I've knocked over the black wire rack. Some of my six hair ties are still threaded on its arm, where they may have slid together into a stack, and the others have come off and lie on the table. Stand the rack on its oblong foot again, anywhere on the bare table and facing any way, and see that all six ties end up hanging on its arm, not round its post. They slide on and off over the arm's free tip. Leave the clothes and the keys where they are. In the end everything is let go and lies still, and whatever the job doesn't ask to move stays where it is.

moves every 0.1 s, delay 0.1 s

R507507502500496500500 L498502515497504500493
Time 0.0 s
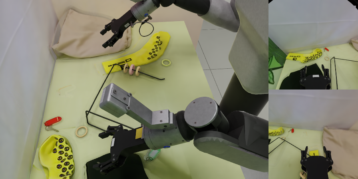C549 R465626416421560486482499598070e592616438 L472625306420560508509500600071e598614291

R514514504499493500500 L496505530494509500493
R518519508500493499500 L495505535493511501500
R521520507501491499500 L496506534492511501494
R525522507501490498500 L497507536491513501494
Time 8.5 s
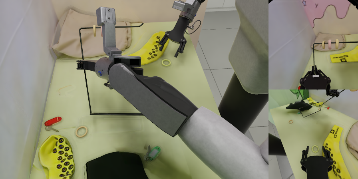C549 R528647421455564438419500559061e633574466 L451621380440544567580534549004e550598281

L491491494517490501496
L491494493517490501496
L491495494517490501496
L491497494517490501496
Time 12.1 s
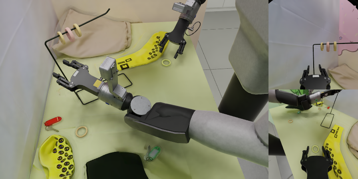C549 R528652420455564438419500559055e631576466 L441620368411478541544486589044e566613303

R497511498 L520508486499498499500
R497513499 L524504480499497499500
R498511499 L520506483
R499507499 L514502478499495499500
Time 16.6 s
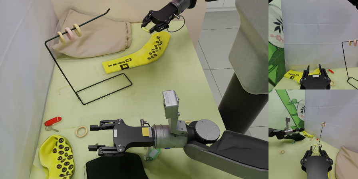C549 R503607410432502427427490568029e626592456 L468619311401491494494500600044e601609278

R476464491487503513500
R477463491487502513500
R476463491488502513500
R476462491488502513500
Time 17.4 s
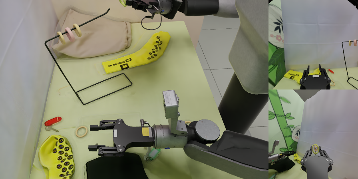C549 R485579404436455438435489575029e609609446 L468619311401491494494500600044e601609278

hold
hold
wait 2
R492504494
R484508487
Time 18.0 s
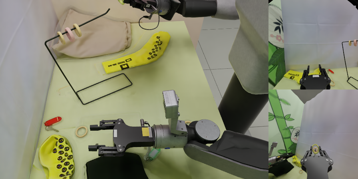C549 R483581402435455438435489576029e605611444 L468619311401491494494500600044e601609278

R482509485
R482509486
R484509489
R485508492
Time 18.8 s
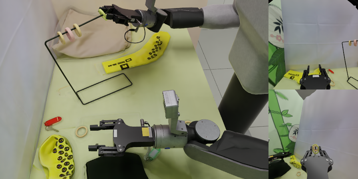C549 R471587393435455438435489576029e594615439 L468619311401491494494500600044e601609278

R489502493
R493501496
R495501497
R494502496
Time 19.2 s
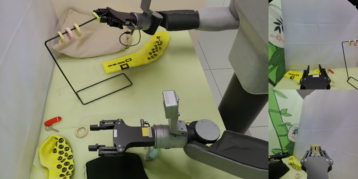C549 R468587391435455438435489576029e590616438 L468619311401491494494500600044e601609278

R494502496
R494501496
R493501496
R494501496
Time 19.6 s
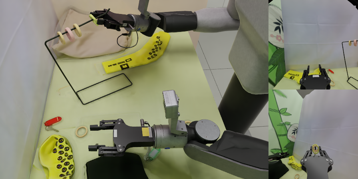C549 R465588389435455438435489576029e588617437 L468619311401491494494500600044e601609278

R497501498500500500535
R499500500500500500535
R500500500500500500523
R500500500500500500505
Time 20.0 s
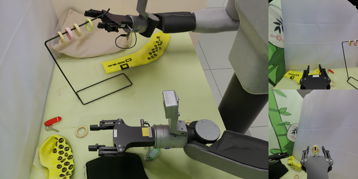C549 R465588389435455438435489576063e587617436 L468619311401491494494500600044e601609278

hold
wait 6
R510506509
R521511518
R522514519
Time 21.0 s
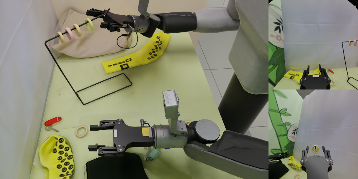C549 R469590392436454439435490576063e591616438 L468619311401491494494500600044e601609278

R523516518502500499500
R525517518
R521516516502500498500
R507519496504501494500
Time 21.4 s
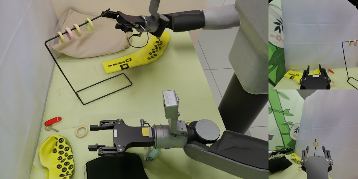C549 R478596399435456438435489575063e598614441 L468619311401491494494500600044e601609278

R495521480507501491500
R492520473507500490500
R492519473507501490500
R491519472507501490500
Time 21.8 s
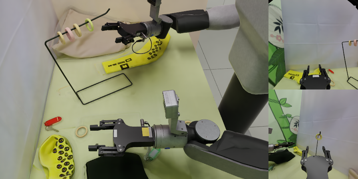C549 R474606390428474435435490576063e600614440 L468619311401491494494500600044e601609278

R492517473506500490500
R491517474507500490500
R490518473508501490500
R491515474507501491500
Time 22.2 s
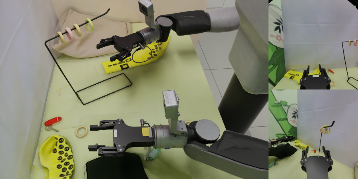C549 R470615379425494435435493576063e599615437 L468619311401491494494500600044e601609278

R492515474506500491500
R490517473507500490500
R491515475507500491500
R490513475507500492500
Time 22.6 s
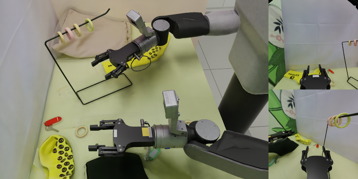C549 R466624369425512435434494575063e594617433 L468619311401491494494500600044e601609278

R489516474507501490500
R490515476506500491500e477503496
R490515475507500491500e473502497
R488520475509500489500
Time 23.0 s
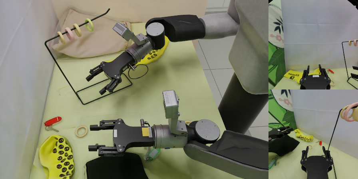C549 R462632360427531439435496576063e585618429 L468619311401491494494500600044e601609278

R489514475506500491500
R488513476506500491500
R488516476508500490500e467497487
R488512477507500492500e467496490
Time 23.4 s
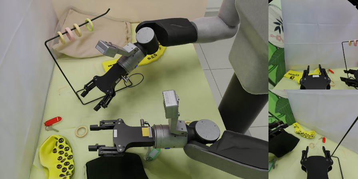C549 R458640350433548444435499576063e575618425 L468619311401491494494500600044e601609278

R493505486504500496500
R494505489503500496500
R494509489503500495500
R494506489503500496500e481495497
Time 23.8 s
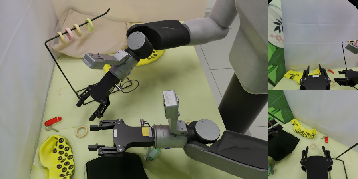C549 R455643345437556446435499576063e566617422 L468619311401491494494500600044e601609278

R495505491503500497500e482495500
R495505494503500498500
R496505495502500497500
R497504494502500497500
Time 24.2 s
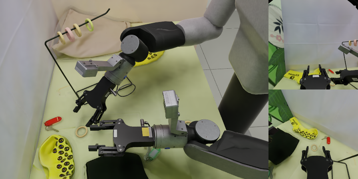C549 R453646342439561449435500576063e560615420 L468619311401491494494500600044e601609278

R497503494502500498500
R498503494502500498500e487495502
R498503496e488496506
R498502501
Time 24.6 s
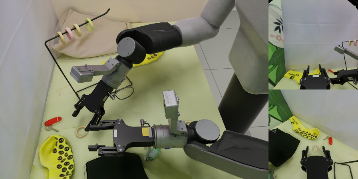C549 R452647340441563450435500576063e557614419 L468619311401491494494500600044e601609278

hold
hold
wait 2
R497511498
R495522496
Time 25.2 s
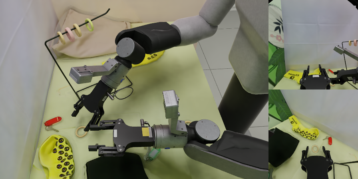C549 R451648340441563450435500576063e556613420 L468619311401491494494500600044e601609278

R497525497
R498520498
R499515498e493497504
R500512499e492497506
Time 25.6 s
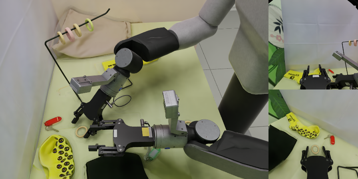C549 R451657338441563450436501576063e555613419 L468619311401491494494500600044e601609278

R499507502501500500467
R499503501501500500467
R500501500500500500479
R500500500500500500495
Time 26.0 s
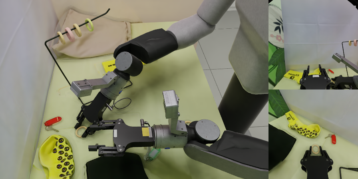C549 R450658339441563450435500576031e554613420 L468619311401491494494500600044e601609278

hold
hold
hold
R500478500
R500455500
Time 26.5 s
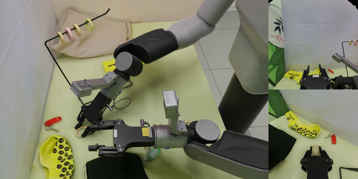C549 R451657339442565451435500576030e553612421 L468619311401491494494500600044e601609278

R497462499
R497485499
hold
hold
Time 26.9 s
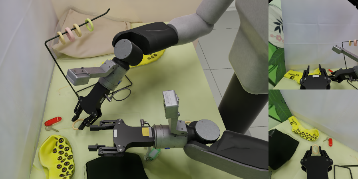C549 R450647339441563450435500576030e556613424 L468619311401491494494500600044e601609278

hold
R509486513495500506500
R518471526490501512500
R526469534489501513500
R530471534489501513500
R531471535489501513500
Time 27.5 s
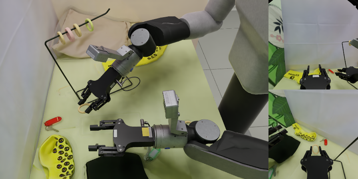C549 R458633350430542443436499577030e569615435 L468619311401491494494500600044e601609278

R532472536490501513500
R531472536490501513500
R531472535490500513500
R529472536490500513500
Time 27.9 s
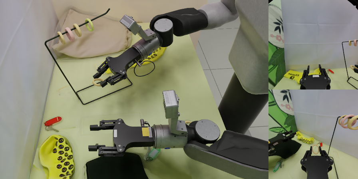C549 R472617366422513438438498578030e590612450 L468619311401491494494500600044e601609278

R528472537490501513500
R525471538490501513500
R523470537489501513500
R519469537490501513500
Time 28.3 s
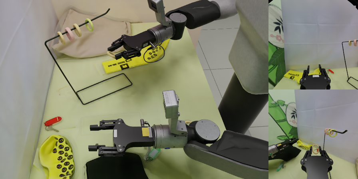C549 R480604379421489439439498579030e602606457 L468619311401491494494500600044e601609278

R516469537490501513500
R511466538490501513500
R507466538490501513500
R501464538490501514500
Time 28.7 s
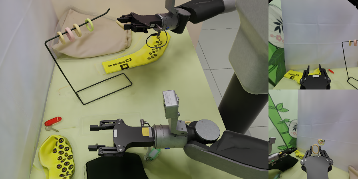C549 R486587396426460445441499580030e607601461 L468619311401491494494500600044e601609278

R497463537490502514500
R497478521495501508500
R499494506
hold
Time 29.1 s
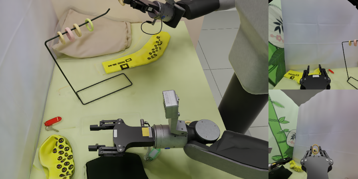C549 R486579404430450449442499581030e606601462 L468619311401491494494500600044e601609278

hold
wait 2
R491504493
R482508486
R479508484
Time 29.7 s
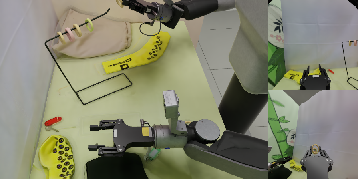C549 R482582401430451448441498581030e603603461 L468619311401491494494500600044e601609278

R480507486
R483507489
R484507490
R485506490
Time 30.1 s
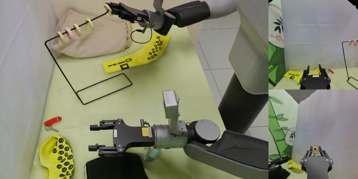C549 R474586396430450449442498581030e596608456 L468619311401491494494500600044e601609278

R487504490
R490503491
R494501495
R495501496
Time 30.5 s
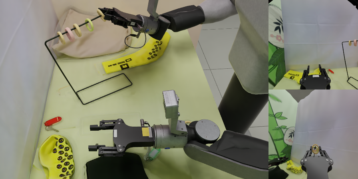C549 R471587394430450449442498581030e592611453 L468619311401491494494500600044e601609278

R494501495
R494501494
R494501494
R494502494
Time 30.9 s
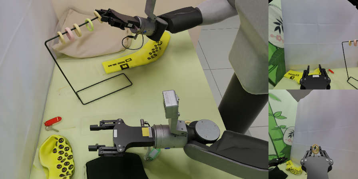C549 R469587392430450449442498581030e590611452 L468619311401491494494500600044e601609278

R495501494
R497500496500500500533
R499500498500500500533
R499500499500500500521
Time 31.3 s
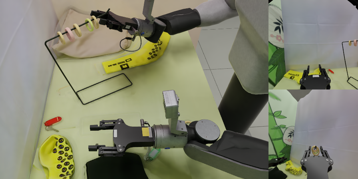C549 R467588391430450449442498581060e588612451 L468619311401491494494500600044e601609278

R500500499500500500505
hold
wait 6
R510506508
R521513517
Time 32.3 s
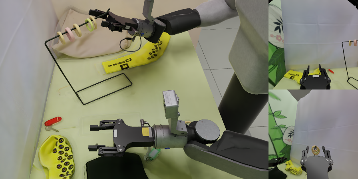C549 R469588392430450449442498581063e590611451 L468619311401491494494500600044e601609278

R521515517
R523517513502499499500
R528519510503498498500
R523518508504498498500
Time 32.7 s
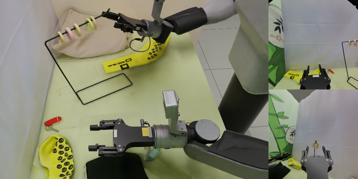C549 R479595397430452447441498580063e597608456 L468619311401491494494500600044e601609278

R521517495507495496500
R522518483511492494500
R517513485509493496500
R517513485509493496500
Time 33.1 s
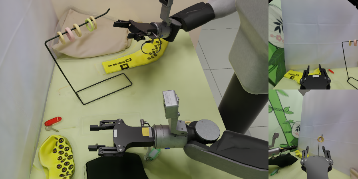C549 R486602393432463437434493575063e602603461 L468619311401491494494500600044e601609278

R521517481511491494500
R518513485508493495500
R518514484509493495500
R522518480511492494500
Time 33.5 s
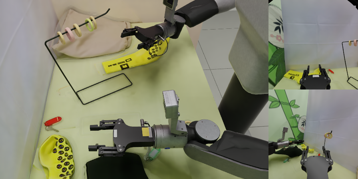C549 R493608386437478425426489566063e604599466 L468619311401491494494500600044e601609278

R518513485508493496500
R518514485508493495500
R521518481511492494500
R519513484508493496500
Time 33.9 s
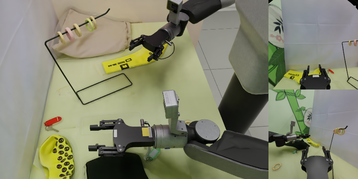C549 R501615378444494417418486556063e604595470 L468619311401491494494500600044e601609278

R519513485508493496500
R522518481511492494500
R519513484509493495500
R519513484508493496500
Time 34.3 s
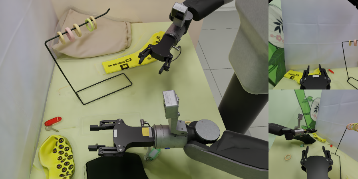C549 R508622372452509413412486546063e603593472 L468619311401491494494500600044e601609278

R522518481510491495500
R518513484508493496500
R517511484508493496500
R522516481511492495500
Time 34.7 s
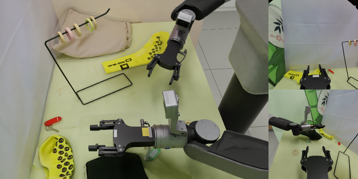C549 R516629365463524411407488535063e601593473 L468619311401491494494500600044e601609278

R518511484508493496500
R518511483508493496500
R520516481510492495500
R518510482507493496500
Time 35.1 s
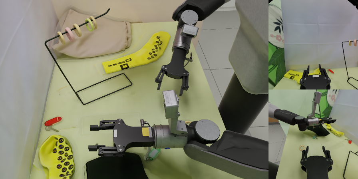C549 R524637358475540412403491524063e597595473 L468619311401491494494500600044e601609278

R516510483508493496500
R518513482509492496500
R516509482507493497500
R509504489503496498500
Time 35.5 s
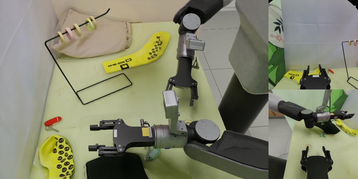C549 R531643352486553416401495513063e592599470 L468619311401491494494500600044e601609278

R507502491503497498500
R509506492504497498500
R509504490503496498500
R507504492503497498500
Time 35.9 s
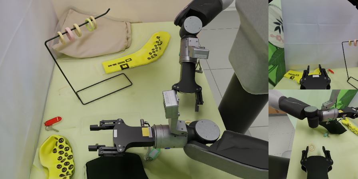C549 R535645348492557418400498508063e589602467 L468619311401491494494500600044e601609278

R504504494503498499500
R505504496502498499500
R505504496502498499500
R505504496503498499500
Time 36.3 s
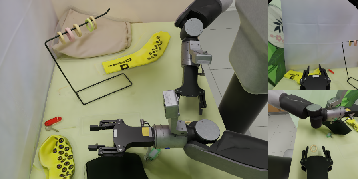C549 R537646346494560420400499506063e587604465 L468619311401491494494500600044e601609278

R504503495502498499500
R502502497
hold
hold
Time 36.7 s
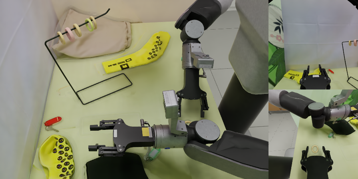C549 R538647345496561421400500505063e586605463 L468619311401491494494500600044e601609278

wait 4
R500510496
R500521493
R500522494
R500518496
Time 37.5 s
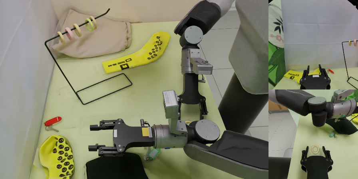C549 R538653343497561421400500504063e586606462 L468619311401491494494500600044e601609278

R499514498
R500512499
R499506500500500500467
R500502500500500500467
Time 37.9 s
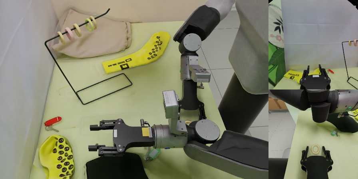C549 R538658343497562421400500504051e586607461 L468619311401491494494500600044e601609278

R500500500500500500479
R500500500500500500495
hold
hold
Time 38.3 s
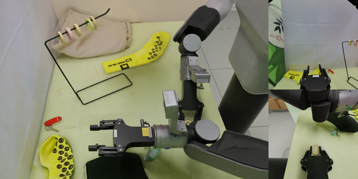C549 R538658343497562421400500504030e585607461 L468619311401491494494500600044e601609278

hold
R500478500
R500455500
R498464498
R498487499
